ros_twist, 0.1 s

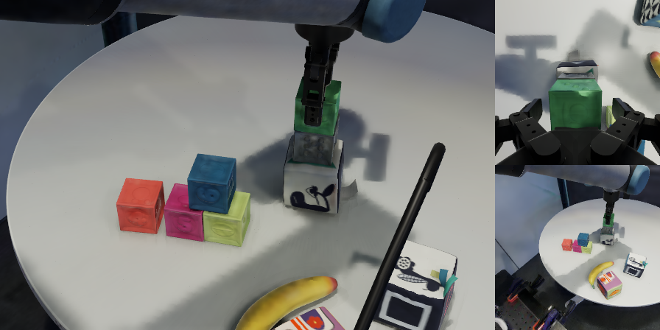R 732 -50 169, -1 0 -100, -94 -34 1, 85. Camera 5 -408 750, 64 41 -65, 54 -84 0

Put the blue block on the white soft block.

twist: {linear: {x: -0.028, y: 0.018, z: 0.174}, angular: {x: 0.00, y: 0.00, z: 0.00}}
gripper: {position: 0.085}
